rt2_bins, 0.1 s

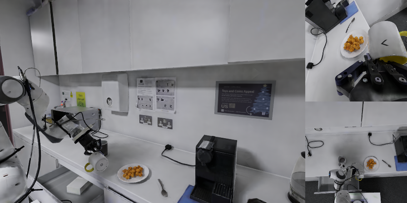R 419 -7 114, 19 -81 -55, -85 15 -51, 10. Camera -102 -773 562, 80 58 -14, 58 -81 -1

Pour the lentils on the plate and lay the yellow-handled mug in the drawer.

0 118 146 124 128 128 136 255
